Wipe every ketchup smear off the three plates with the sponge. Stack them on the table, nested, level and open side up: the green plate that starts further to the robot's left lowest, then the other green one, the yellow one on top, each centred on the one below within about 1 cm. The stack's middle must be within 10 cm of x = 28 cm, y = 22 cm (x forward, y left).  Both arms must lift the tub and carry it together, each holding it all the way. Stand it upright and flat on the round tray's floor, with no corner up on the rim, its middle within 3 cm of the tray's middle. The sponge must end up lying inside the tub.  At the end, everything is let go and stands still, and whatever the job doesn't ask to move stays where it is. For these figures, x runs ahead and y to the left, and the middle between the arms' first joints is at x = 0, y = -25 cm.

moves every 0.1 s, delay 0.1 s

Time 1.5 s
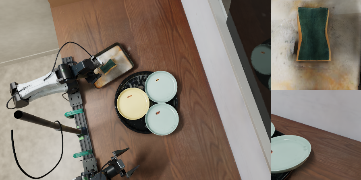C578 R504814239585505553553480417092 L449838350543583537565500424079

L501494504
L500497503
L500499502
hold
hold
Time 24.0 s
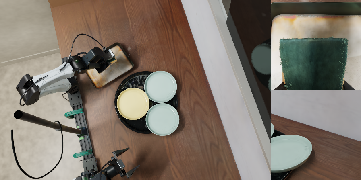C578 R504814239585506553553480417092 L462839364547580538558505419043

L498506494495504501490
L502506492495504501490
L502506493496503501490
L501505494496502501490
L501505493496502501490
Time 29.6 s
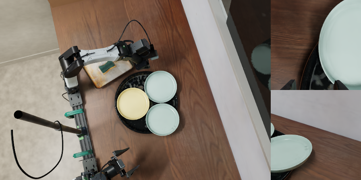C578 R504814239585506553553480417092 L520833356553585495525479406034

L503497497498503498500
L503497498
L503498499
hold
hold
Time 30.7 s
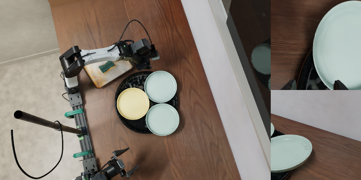C578 R504814239585506553553480417092 L522832356556582492522476405034

L519549490498499504500
L515552489498499505500
L510549492498497506500
L506536496499497504500
L503529498500496504500
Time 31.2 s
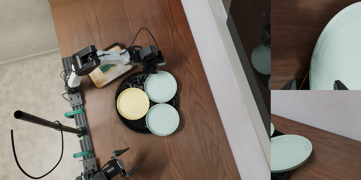C578 R504814239585506553553480417092 L532850353556582490519475405034

L500519499500497503500
L497512499501497503500
L496506500501497502500
L496505500501497502500
L495506499500497503500
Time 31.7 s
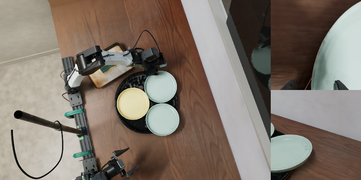C578 R504814239585506553553480417092 L534853353556582490520475405034

L495506499500497503500
L495506499500498503500
L495505500
L495505499
L495505499
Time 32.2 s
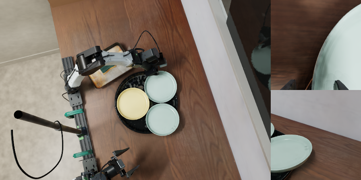C578 R504814239585506553553480417092 L534854353555583492522476405034

L495504499
L497503499
L499501499
hold
hold
L500501500500500500466
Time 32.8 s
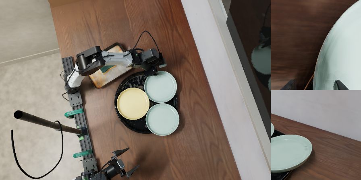C578 R504814239585506553553480417092 L533855353554584492523476406034

L500501500500500500466
L500500500500500500489
L500500499
hold
hold
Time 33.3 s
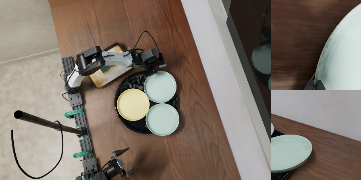C578 R504814239585506553553480417092 L532855353554584492523476406002

L506480504501500497498
L513460510502500494498
L509454508501500496498
L508448506501501496498
L507441504501501494498
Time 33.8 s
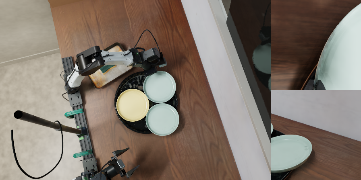C578 R504814239585506553553480417092 L531852352548587490525476406002

L510435504502501492498
L512437505502501490498
L513442505502501489498
L512454505502501490498
L511462504502501491498
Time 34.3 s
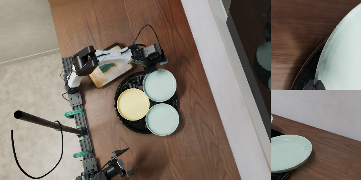C578 R504814239585506553553480417092 L531841352547588490525476406002

L510466504502501491498
L510468504502501491498
L510468505502501491498
L510468505502501491498
L509471504501501492498
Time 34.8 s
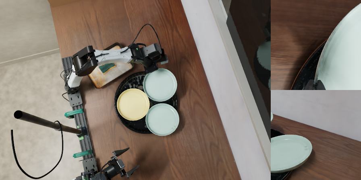C578 R504814239585506553553480417092 L532837353550586491524477406002

L505480503500500495498
L502493502
L499501502
L499503501
L499503500
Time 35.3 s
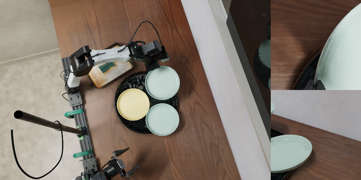C578 R504814239585506553553480417092 L533832353554584491522476405002

L500503500
L500503500
L500503500
L500503500
L500503500
L500503500
L500503500
L488503508500496500498
L477503516499491500498
L455503529498483501498
L441499537497477500498
L433496544497473500498
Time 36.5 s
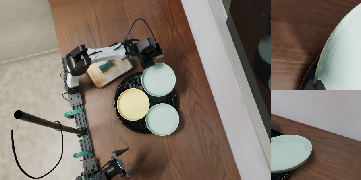C578 R504814239585506553553480417092 L524834359553584495532474409002

L430498546497471500498
L429502547497470501498
L428504546497470501498
L428505546498470501498
L428506544497470502498
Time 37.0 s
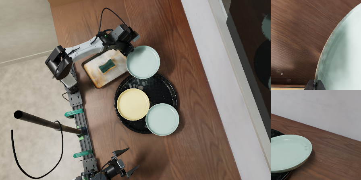C578 R504814239585506553553480417092 L493831381552584513567469432002

L428509543497471502498
L426511542496471503498
L425515539495472503498
L427515538495473502498
L429517536495473502498
